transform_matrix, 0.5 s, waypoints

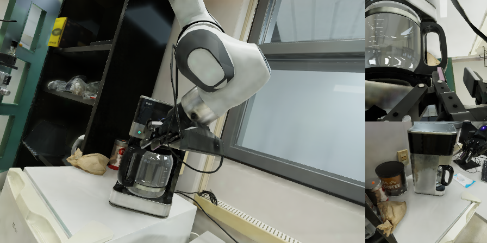R 726 23 229, 8 72 -69, -99 15 4, 31. Camera 361 -323 304, 82 58 2, 55 -79 28
matrix: -0.133 -0.988 0.084 0.726 -0.682 0.153 0.715 0.023 -0.719 0.038 -0.694 0.229; gripper: 0.031

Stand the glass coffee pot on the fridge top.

matrix: -0.002 -1.000 0.000 0.754 -0.645 0.001 0.764 0.024 -0.764 0.001 -0.645 0.208; gripper: 0.032
